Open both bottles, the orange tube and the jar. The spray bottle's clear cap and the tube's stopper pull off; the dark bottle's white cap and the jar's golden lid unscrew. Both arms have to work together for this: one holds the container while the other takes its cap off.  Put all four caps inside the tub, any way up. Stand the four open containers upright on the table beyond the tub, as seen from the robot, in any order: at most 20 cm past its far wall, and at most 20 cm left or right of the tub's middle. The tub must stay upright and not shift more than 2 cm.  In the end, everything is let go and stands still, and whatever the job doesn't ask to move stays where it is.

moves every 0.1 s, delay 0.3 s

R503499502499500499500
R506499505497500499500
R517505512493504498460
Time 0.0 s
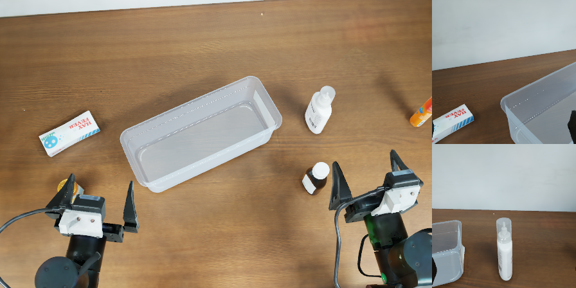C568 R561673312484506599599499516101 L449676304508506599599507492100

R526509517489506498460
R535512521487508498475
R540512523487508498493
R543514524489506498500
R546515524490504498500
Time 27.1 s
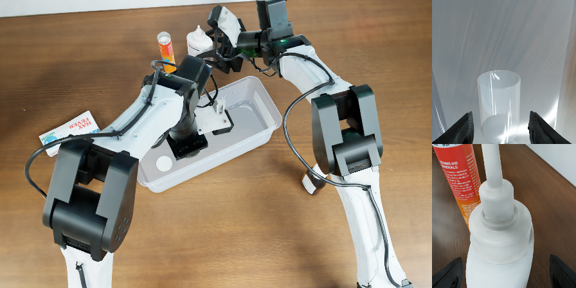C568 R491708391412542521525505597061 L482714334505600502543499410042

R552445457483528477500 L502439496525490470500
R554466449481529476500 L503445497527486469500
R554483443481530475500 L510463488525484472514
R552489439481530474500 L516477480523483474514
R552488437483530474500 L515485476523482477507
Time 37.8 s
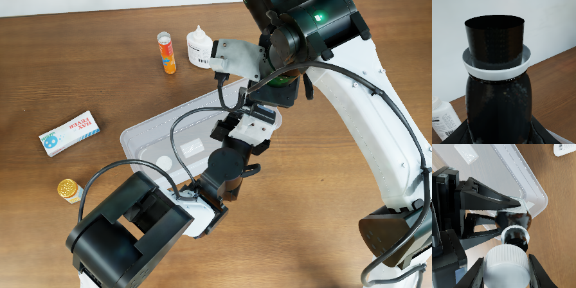C568 R518657338486597522517480597031 L515682347528499596593525473033

R503503500 L499494498
R502504500 L499494499
R501504500 L499495499
R501504500 L499497500
R500503500
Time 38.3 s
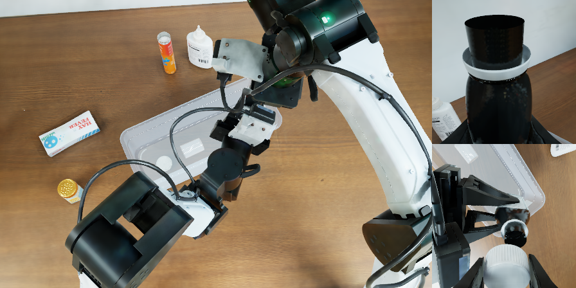C568 R519655337486596524516478596031 L515681347528499596593525473033

R500503500
R500503500
R500503500
hold
hold
hold
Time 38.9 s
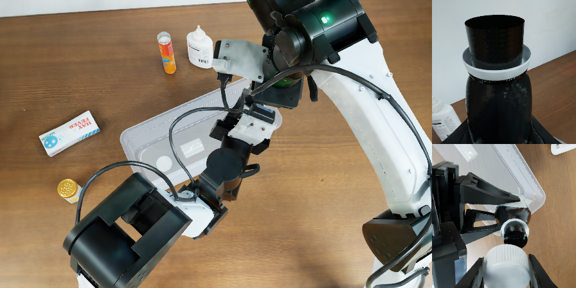C568 R520655337487596524516479596031 L515680346528498596593525473033

R502507500498498501490 L497498500498508500490
R505513500496495501490 L493496500496517499490
R505517503496492503490 L485493506495523498490
R506516507498491504490 L481491511494527497490
R506528509496490504490 L471484522495528496490
R504539510495488504490 L463475530496530495490
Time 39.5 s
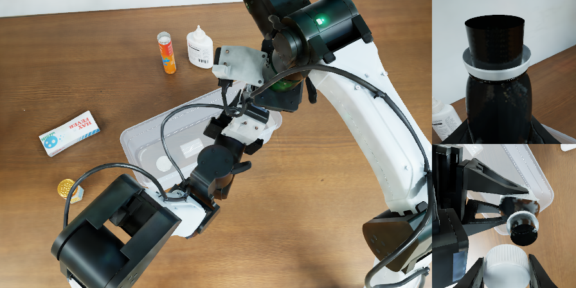C568 R520659336488597520513482597031 L511679347534500594591525467033

R498547509494486503490 L454486536495530495490
R491552508494484502490 L450495537494530496490
R481556506493481500490 L451519532493532497490
R476559503493479498490 L451544528491532498490
R473553509496479496490 L457561522492532499490
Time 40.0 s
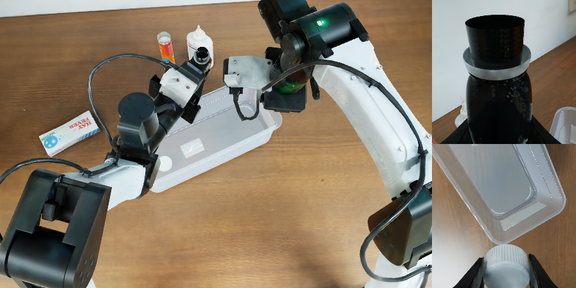C568 R523672340484598515501486599031 L487674362554506584582519446033

R470546513499479495490 L461566518496532500490
R476546514499481494490 L467563518499530499490
R481545516500482493490 L468560519500527499490
R489542513500485493490 L478550513499522497490
R493541510500486493490 L487540507500517497490
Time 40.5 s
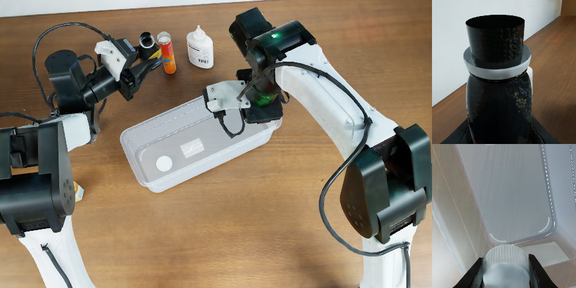C568 R515694343488599504476493597031 L461692378575513565564509424033

R495532509500489494490 L497529500499513496490
R496527508500491495490 L501523498498510496490
R495520508501494497490 L501517496499507496531
R495515508501496498490 L501514496499506497531
R496510507501497499514 L500513497500504497518
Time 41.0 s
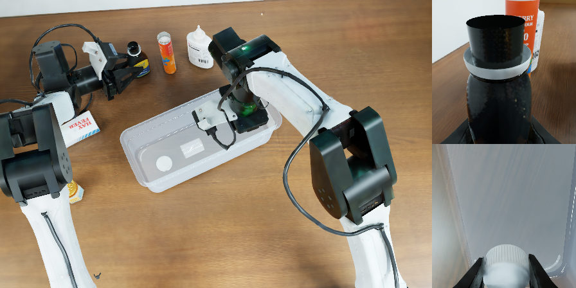C568 R512710344497600499459500591031 L453710384586516548549501413033

R497510506501498500510 L499514498500503498500
R494507504500498502507 L495509493500501500500
R491507501498498504500 L491503488499500502500
R488490500496498512500 L477495474497496504500
R484474500494498521500 L465482463498493506500
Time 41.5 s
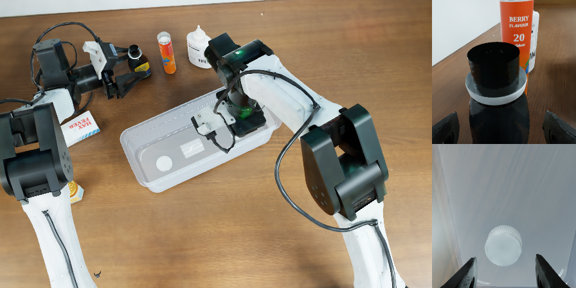C568 R511713345499600499455500589041 L453709384588515546546504411063

R481448502493498533500 L455474451498490509500
R483424507493498543500 L452477441496488510500
R488401510494500553521 L456485432495488512500
R491390508494501559521 L459491428494488512500
R490408495489504558510 L462492427496489514500
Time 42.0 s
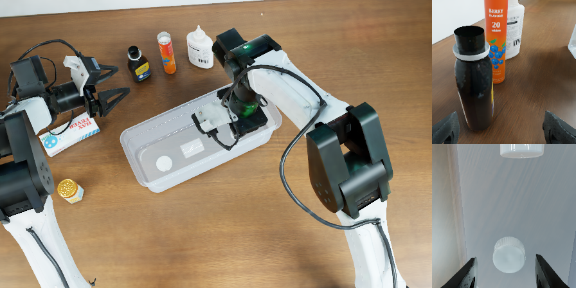C568 R510709343483598489454502589041 L443705369583524551553496415063

R487429485484505556500 L463492427498490515500
R477457479484503549500 L465497425500491516500
R471476481486502542500 L467503424501493516500
R473481491494501532500 L471512424500493512500
R478479499500500524500 L474518426500494509500
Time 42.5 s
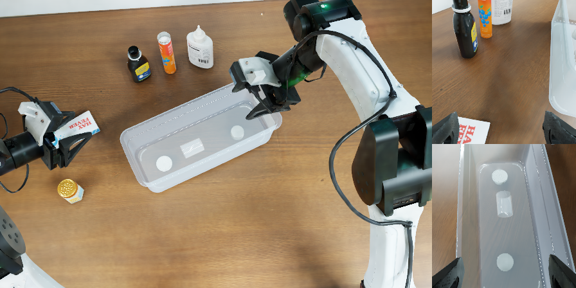C568 R512683342430568477464494593061 L427697337567541561569496428063

R486480503502501516500 L483522437498494502500
R491485501501500511500 L489523448497494497500
R494488500500500507500 L500519469498496496500
R495489500500500506500 L507518484498497495500
R496490501500501505500 L508514499500500497500
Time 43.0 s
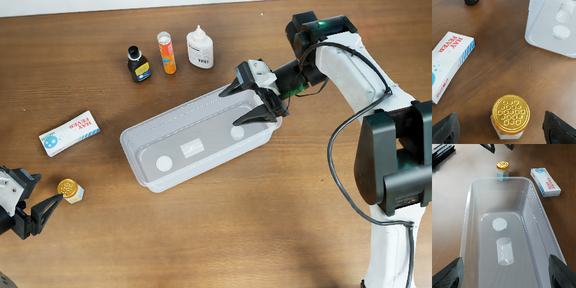C568 R505681339414543474467491594061 L415701306553550568580498440063

R496491501500501505500 L504509508502501500500
R497492500500500504500 L503505508
R498494499 L508504503499500495500
R499496500 L508503501498499493500
R500497501 L508502500498499493500
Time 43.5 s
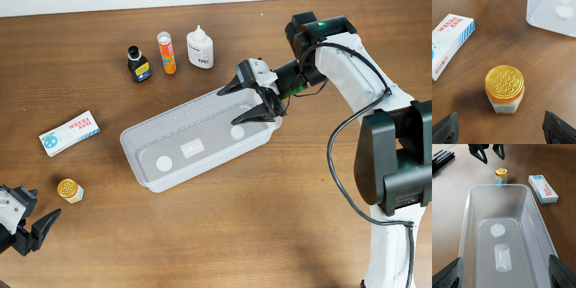C568 R504679339412540474467489594061 L414705302548552571581505441063

R500498501 L508502501498500493500
L508502500498500494500
L506502501499500495500
L504502500499499495500
L503501500500499496500
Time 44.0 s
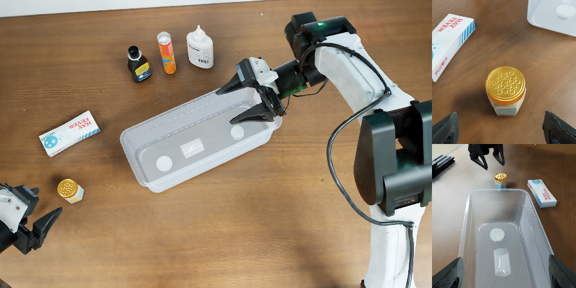C568 R504678339411538474468489594061 L414706302548552571581504441063

L503500500
L501500501
L500500501
hold
hold
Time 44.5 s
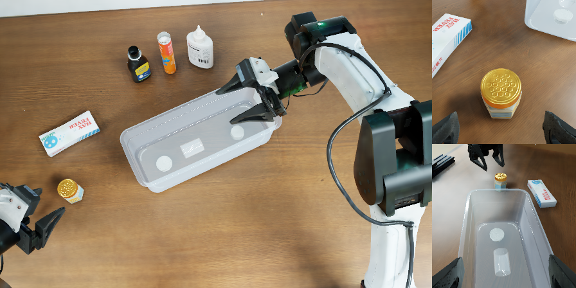C568 R504678339411538474467489594061 L415706302550550570581500442063

hold
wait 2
L503505502495501500500
L507510505490501499500
L513514513489505503500
L516516519490508506500
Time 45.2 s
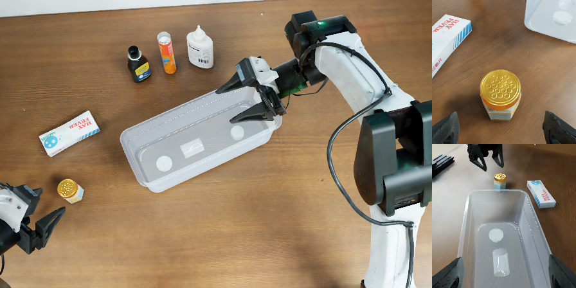C568 R504678339411538474467488594061 L416706302550550570581499442063

L513513517492507506487
L505510513494504506487
L497506507496500505469
L495504504497499504475
L495504502497499503488
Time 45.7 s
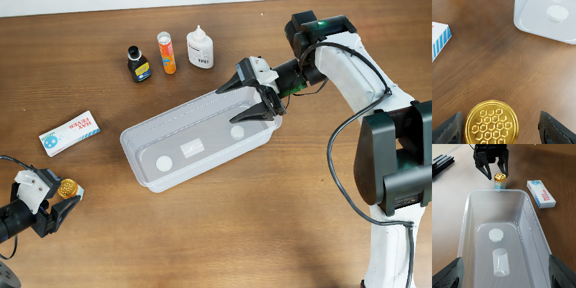C568 R504678339411538474467488594061 L423710309555556561575499434053

L494504501497499504488
L494504500498500505488
L494504500498501505490
L491493503500503508490
L488481507501504510490
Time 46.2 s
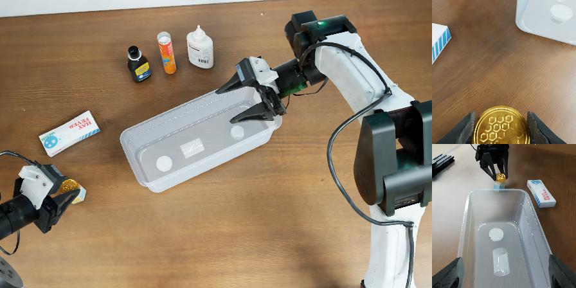C568 R504678339411538474467488594061 L423710311555557561575499434038

L501460513504510511490
L516439518508516512490
L534423524511523511490
L544418526513527510490
L553425526510530506490
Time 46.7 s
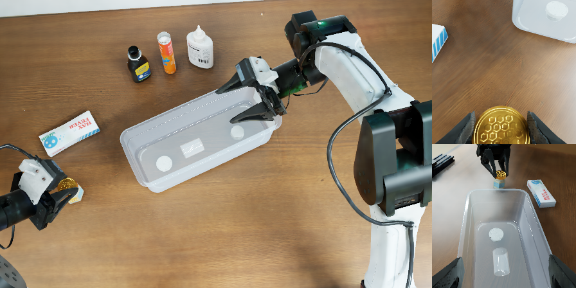C568 R504678339411538474467488594061 L424706312556562554570498429038

L557433526508532503490
L567449527507533500490
L575465528506534498490
L582482525505533496490
L583489525506531495490
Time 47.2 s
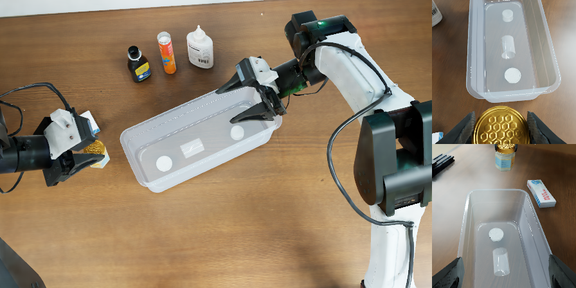C568 R504678339411538474467488594061 L447677321570564531536505407038

L571493522505525494490
L560493519505519494490
L541492513504513494490
L531491508503509494490
L518490505502505494490
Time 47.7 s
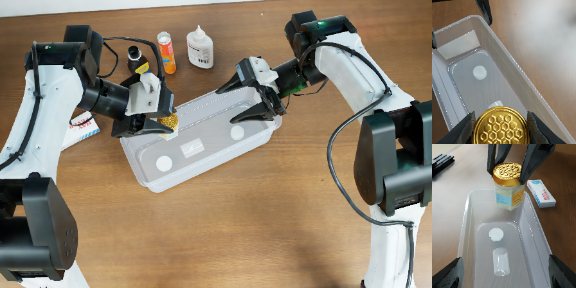C568 R504678339411538474467488594061 L479675332577564498491507401038

L510489504502502495490
L505488503502501495490
L504487503502501495490
L504488503502501495490
L504489503502501495490
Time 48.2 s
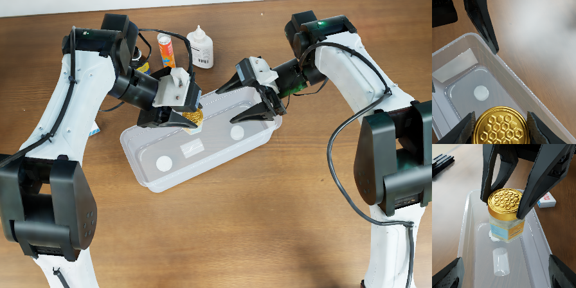C568 R504678339411538474467488594061 L488676334577563491482507402038

L503491502502501495490
L502494501501500497490
L501497500
hold
hold
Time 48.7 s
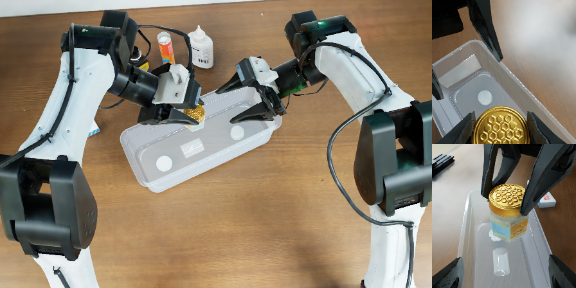C568 R504678339411538474467488594061 L489674335579561491481509402038

hold
hold
R497504498499500496500
R493509497497500493500
R482513494499499491500
R474514492500497490500
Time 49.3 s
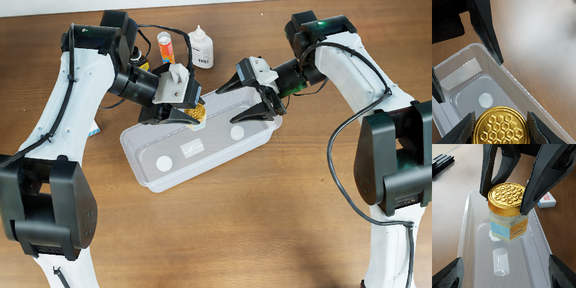C568 R504678339411538474467488594061 L490674335580560491481510402038

R471513489500497490500
R472513491501497492500
R481509496501499494500
R488505498501501496500
R495503501
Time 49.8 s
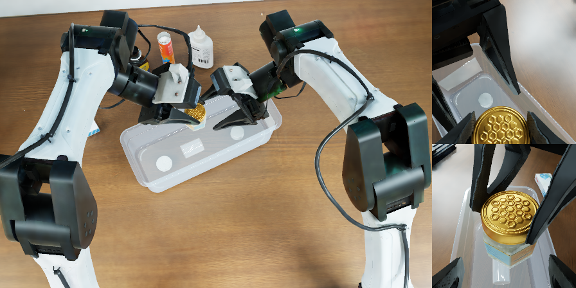C568 R495682337416547471461488591061 L490674335580560491481510402038

R499502500
R500503498498501499485
R500503498498501499485
R500503498498500499474
R500503498499500499481
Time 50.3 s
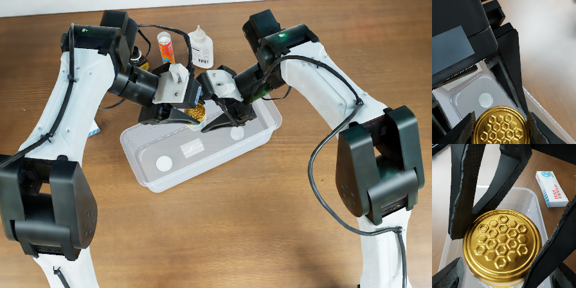C568 R490682337418550472460486591058 L490674335580560491481510402038

R500503499499500500488
R500503499499500500488
R500503497497502500488 L499499495493492500490
R501503496496503499490 L498498492486484501490
R502503497496505499490 L497498492483474502490
R503502500496507498490 L496498494482466503490
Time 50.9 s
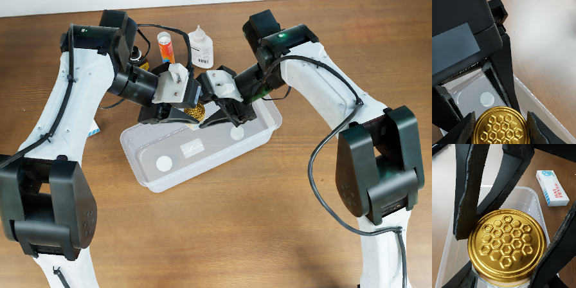C568 R490683336418551472460487591040 L489674335580560492482510402038

R503503501496508498490 L495499497483459501490
R505505502495510497490 L494501499485454500490
R506508502495510497490 L493501503487453499490
R505510501496509497490 L492501505489452498490
R506511503497509497490 L492499507492455497490
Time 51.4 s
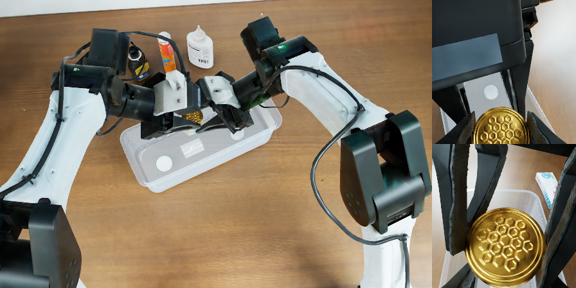C568 R489683334417549474464486592040 L489674334578560515512509401038

R507512503498509496490 L491497509494456495490
R507512504499508496490 L492494509496459494490
R507512506500508496490 L492492510497461493490
R507512508501508496490 L493487512498464492490
R508513508502508496490 L494482513500467491490
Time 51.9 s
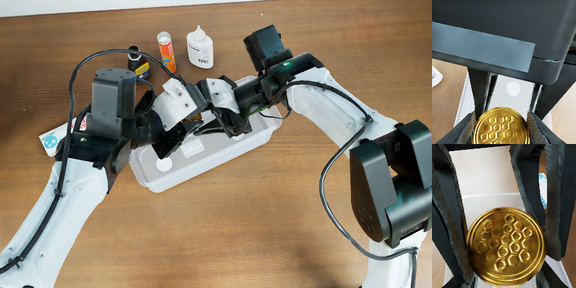C568 R488683333414546480472489595040 L488674334563558552558510419038

R507513509502507495490 L497482513500470491490
R508515509503506495490 L499484512500474491490
R506511507502504497490 L499491509500482495490
R504504506 L497497510500486499490
R503500505 L496498509501490501490
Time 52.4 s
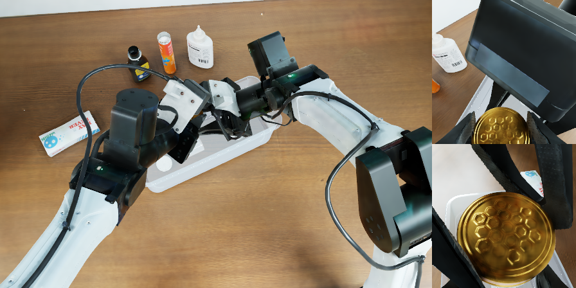C568 R489685334413547487479487597040 L489670334546554570581506442038

R503499505 L496497509502493501490
R503499504 L496497509502495502490
R503499504 L497497508502496502490
R503499504 L497497508502496502490
R503499504 L498497507502497502490
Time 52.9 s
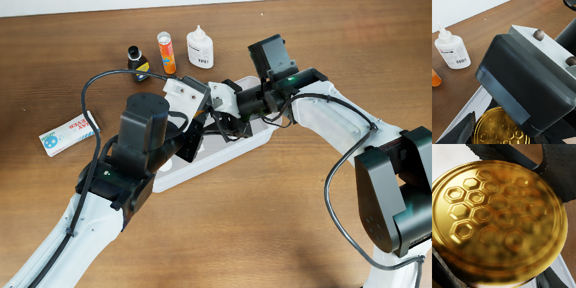C568 R489686335414549489480487597040 L489669334541554573587501451038

R502499504 L500497506
R502499503 L501498505
R500499502 L502498504
L501499503
L501499501
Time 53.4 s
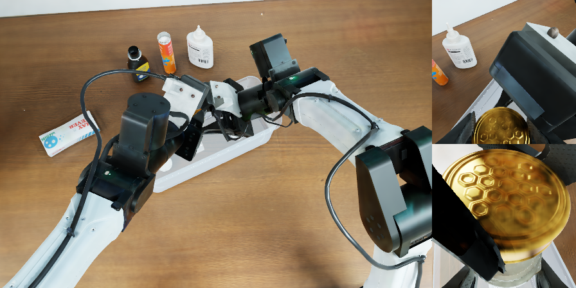C568 R490686335414549490481487597040 L488669335537554576589504454038

hold
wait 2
R503496513500502501490 L502500504500503501490
R507494525499504502490 L504501507499506503490
R516490545498508502490 L505510508495508507490
R524493555495510501490 L505519506492511510490
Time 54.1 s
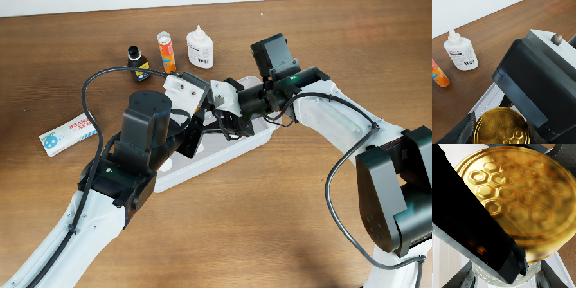C568 R490686336413549491482486597040 L489669336537554576589504454038

R531499566494512501490 L504531506488514514490
R533501573495512501490 L502540506484515517490
R533514572494512501490 L501545507482517519490
R532528569492511501490 L501545507482518519490
R526554555489510501490 L502545504483519520490
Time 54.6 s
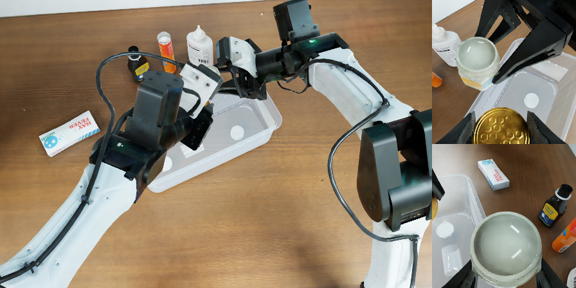C568 R499681358412547502495486599040 L491675340537566565583509444038

R520573544489510501490 L503547501483519521490
R512591521487508500490 L502547498483519521490
R506599504485507500490 L500548498483518521490
R502583495488506499490 L500544496484517519490
R501570491489505499490 L498540496486515517490
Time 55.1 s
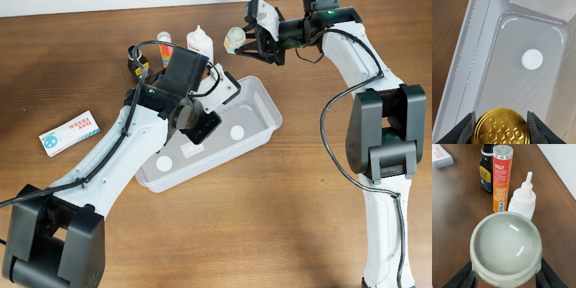C568 R511696385412546514511490599040 L493694342526590534566509425038

R501549492492504499490 L497532495489512514490
R500535493494503499490 L497526495491509511490
R500528492494502498530 L496519495492506508490
R500526492494501498530 L495514495493504506490
R499525490493500499519 L495511495495502504514
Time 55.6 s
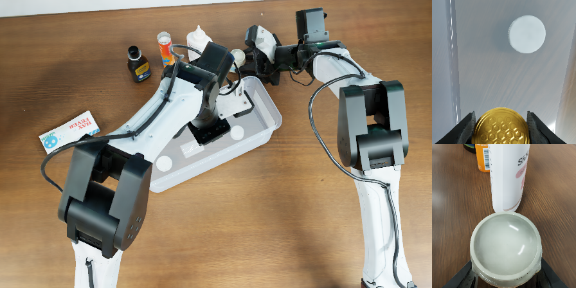C568 R511718387412545517517494598040 L494711342509599510550505413038

R498523489494499500500 L496509494497502503511
R502508491495498503500 L496508494497501502507
R506492493497497505500 L496507493497501502500
R513477495497498504500 L497491494498501501500
R518462499 L498476496500501501500
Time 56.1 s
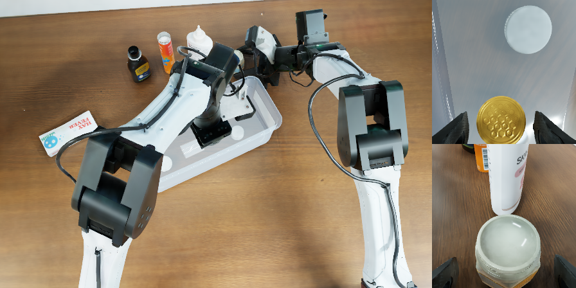C568 R511718387412544517517494598069 L494714342504600506547503412049

R514447502504500498500 L500450499502501500500
R509433503510501495500 L501429502504501499500
R503441502510500494500 L502424503504501498500
R502460500507501494500 L501427502503501498500
R501485499503501495500 L498448495501501499500
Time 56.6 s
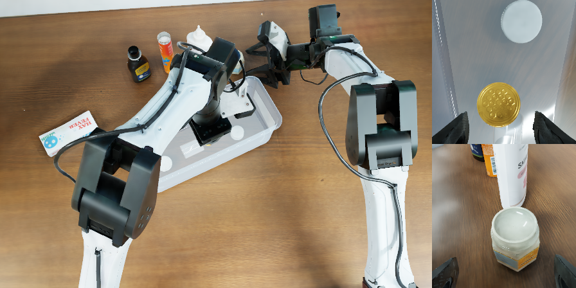C568 R517711385410543513516504599069 L493707341502600503546501411048

R501501498500501495500 L495468490498501500500
R501504498499501496500 L494487488497501502500
R500502499500501496500 L497491493
R500502499500500496500 L498495495
R500502499500500497500 L498495494
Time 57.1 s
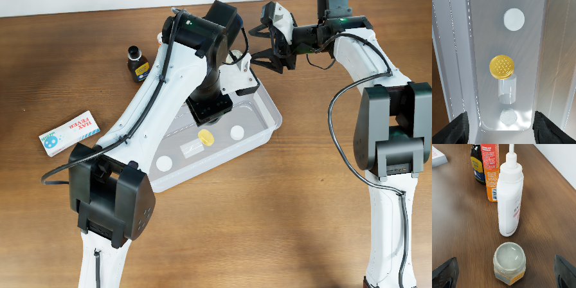C568 R517697385411543516516497599069 L493686341503600504546502411048

R500499500502500497500 L498496494
R499499501 L498496494
R499498500 L498496495
R499497500 L499496496
R499496500 L499496497
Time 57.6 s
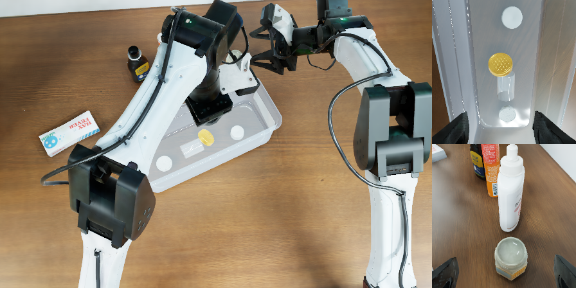C568 R518699385413546516517497599069 L493685341502600503546502411048

R499496500 L499496497
R499496500 L499497498
R500496500 L499499498
R499496500 L499501498
R500497500 L499503498
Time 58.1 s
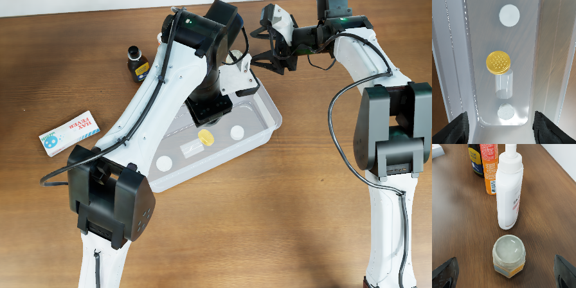C568 R518699385413547517517496598069 L493684340502600503545502411048

L499503499
L499502500
hold
hold
hold
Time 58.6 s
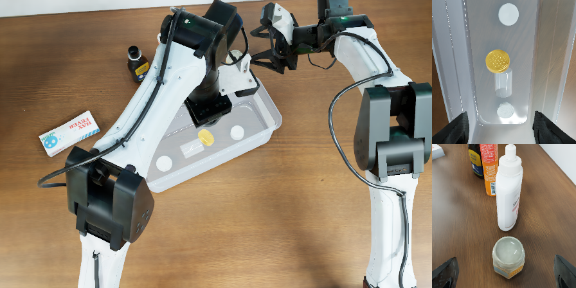C568 R518698385413547517517496598069 L493684339502600503545502411048

hold
hold
hold
hold
hold
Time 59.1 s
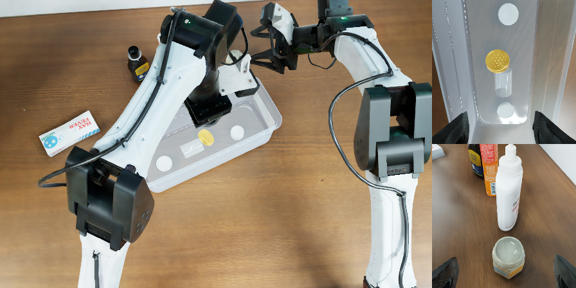C568 R518698385413547517517496598069 L492684339502600503545502411048

hold
hold
hold
hold
hold
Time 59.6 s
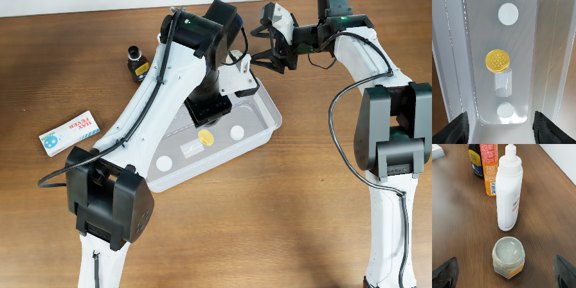C568 R518698385413547517517496598069 L492684339502600503545502411048

done
